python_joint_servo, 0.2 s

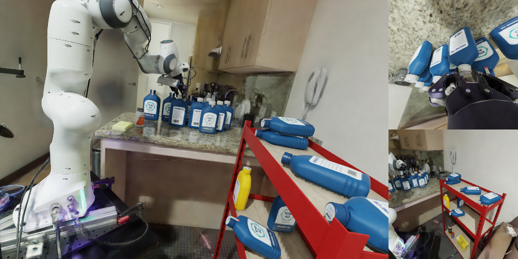R joints 1 2 15 -118 -5 157 9, 671 195 199, 57 13 -81, -18 98 4, 40. Camera -196 -661 342, 75 61 -27, 66 -74 15
arm.servo_j([0.022, 0.042, 0.263, -2.061, -0.095, 2.733, 0.164])
arm.gripper.move(0.040)

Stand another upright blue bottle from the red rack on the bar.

arm.servo_j([0.026, 0.061, 0.263, -2.064, -0.118, 2.783, 0.203])
arm.gripper.move(0.000)
